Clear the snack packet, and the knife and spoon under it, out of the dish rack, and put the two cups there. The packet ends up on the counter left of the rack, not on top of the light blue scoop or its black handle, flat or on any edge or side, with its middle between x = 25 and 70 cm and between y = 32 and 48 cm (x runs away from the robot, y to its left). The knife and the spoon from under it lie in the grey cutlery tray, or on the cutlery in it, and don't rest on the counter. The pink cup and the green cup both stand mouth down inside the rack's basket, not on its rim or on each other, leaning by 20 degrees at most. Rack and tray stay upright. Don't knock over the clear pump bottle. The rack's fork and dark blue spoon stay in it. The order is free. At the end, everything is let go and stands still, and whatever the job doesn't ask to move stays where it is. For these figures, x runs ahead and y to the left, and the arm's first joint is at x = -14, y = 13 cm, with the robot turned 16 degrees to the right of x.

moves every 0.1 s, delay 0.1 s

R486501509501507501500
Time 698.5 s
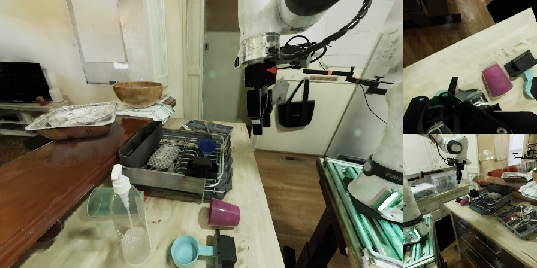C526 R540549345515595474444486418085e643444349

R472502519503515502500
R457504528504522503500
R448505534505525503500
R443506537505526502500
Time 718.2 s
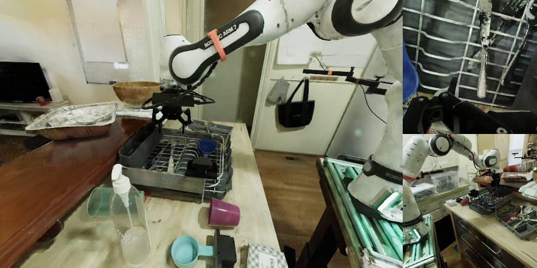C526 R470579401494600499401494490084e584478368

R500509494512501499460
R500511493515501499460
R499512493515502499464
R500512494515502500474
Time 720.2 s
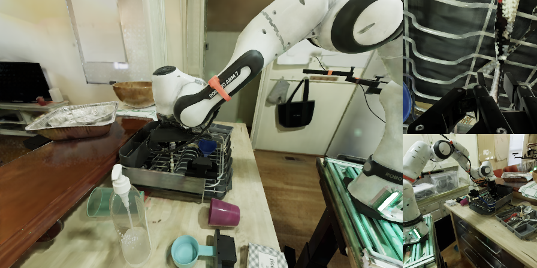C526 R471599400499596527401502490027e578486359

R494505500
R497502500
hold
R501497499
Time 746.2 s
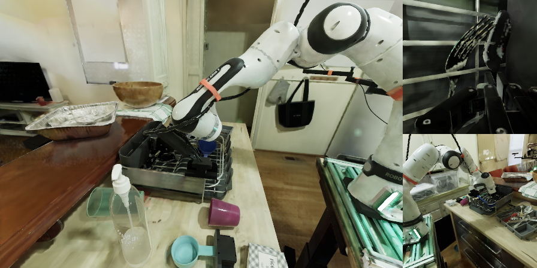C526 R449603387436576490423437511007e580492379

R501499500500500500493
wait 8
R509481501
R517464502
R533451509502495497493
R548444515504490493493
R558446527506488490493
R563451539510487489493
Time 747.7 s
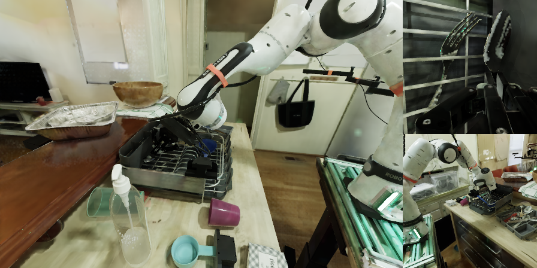C526 R454592390438578488422438507007e585483379

R562462550508489490493
R559472555505491491493
R555482559501492491493
R551489562498493492493
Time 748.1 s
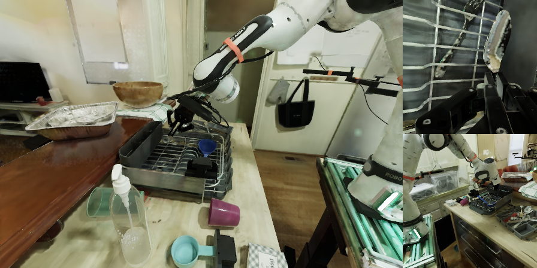C526 R470580406447584488416446497007e597469379

R546493563497493493493
R541494562496494494493
R536496562496494494493
R532497563496493495493
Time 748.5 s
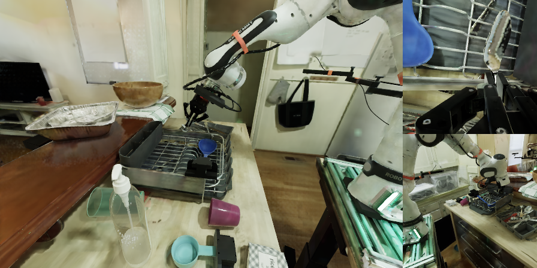C526 R486578426455588483412454497007e604466385

R531502563497492495493
R530508564498492495493
R529517565499492495493
R528523564499491495493
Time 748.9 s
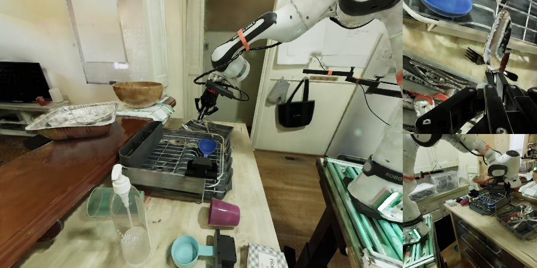C526 R500577445462590479408460495007e608467391

R525531560500490495493
R522537557501490495493
R512541544501492497493
R503544532501493499493
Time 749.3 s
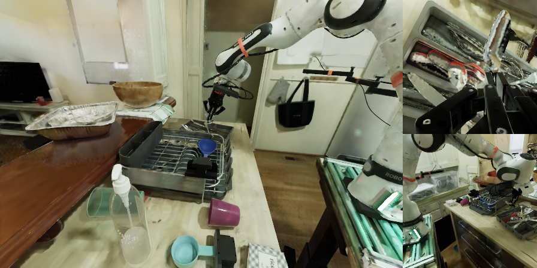C526 R512585461470592476406467490007e608474399

R494541519501494500493
R490537511501495501493
R487529508501495502493
R487523508502496502493
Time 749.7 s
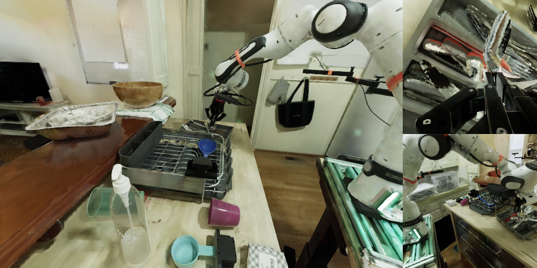C526 R515596466473593475406469488007e606480404

R486519509503497503493
R486518509503497503493
R486514508503497503493
R486511508503497503493
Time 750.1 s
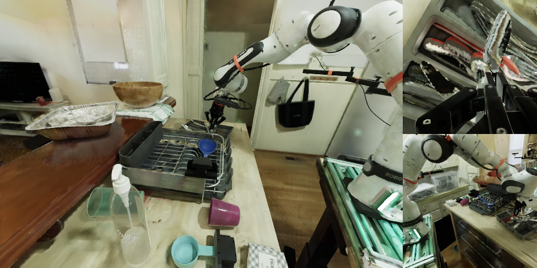C526 R516601466474593474405470488007e605484406

R486507508503497503493
R486505508503497503493
R487505508503497503493
R487505507503497503493
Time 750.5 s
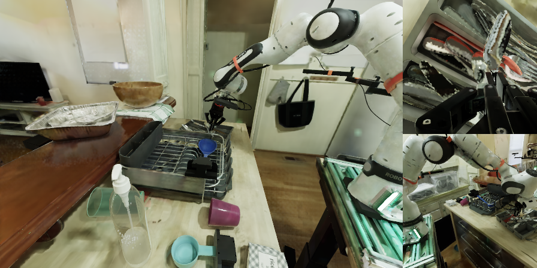C526 R515602466474593474406470487007e604485406

R489505506502498502519
R492505504502498502519
R495503503501499501518
R498501502500500501509
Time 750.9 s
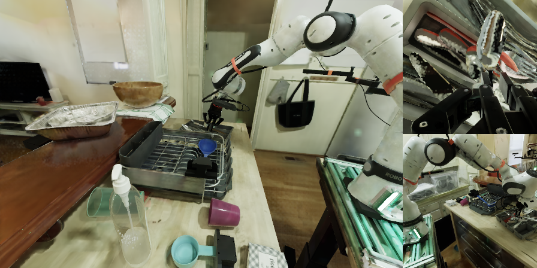C526 R512604468472593475407468484021e603487407

hold
R501498499
R502498499
R502498498
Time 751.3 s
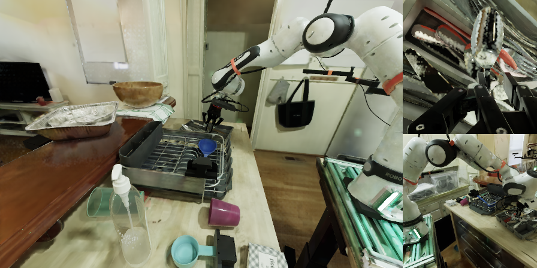C526 R512604468472593476407468484025e603488407

R502498498
R502498498
R502499498
R502499498
R502499498
R501499497
R501499497
R501499497
R502499497
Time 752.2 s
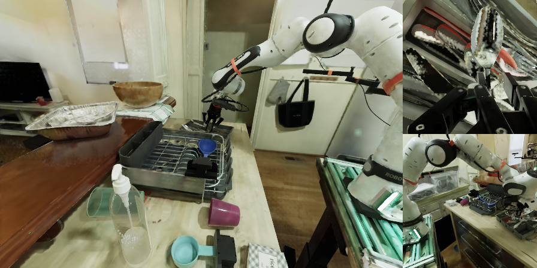C526 R512604468472593475407467484025e603488407

R502499498
R502499498
R502498499
R501498500
